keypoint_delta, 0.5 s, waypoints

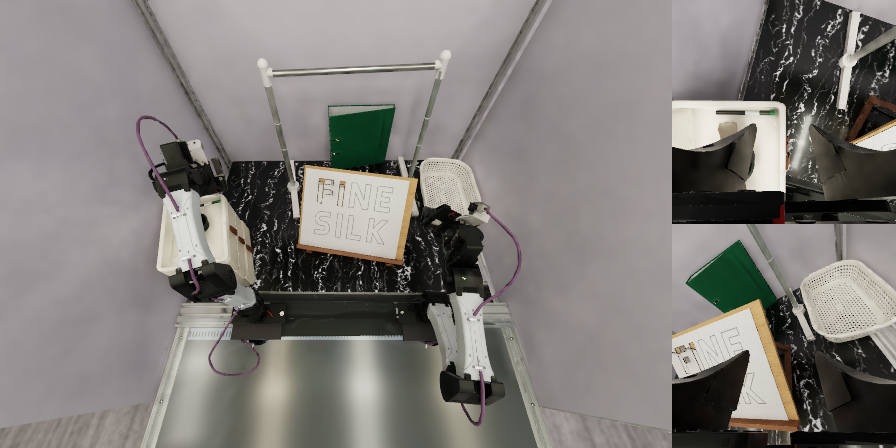R 318 674 430, 12 14 98, 89 42 -17, 85. L -422 632 518, -19 71 68, 96 -2 28, 69. Camera 959, -2 86 51, 100 2 0

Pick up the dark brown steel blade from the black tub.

L428493477480533466497527446
